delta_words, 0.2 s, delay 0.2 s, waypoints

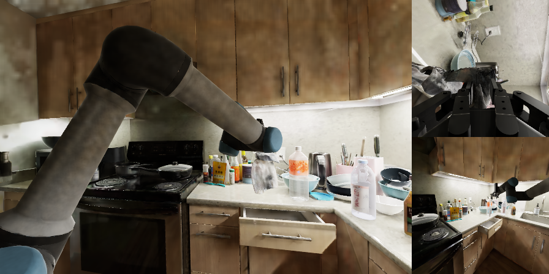R 274 7 809, 61 36 70, 34 -92 17, 24. Camera 368, 0 0 100, 100 2 0

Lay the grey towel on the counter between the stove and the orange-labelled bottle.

R down 1 away 1 tipaway 0 close 9
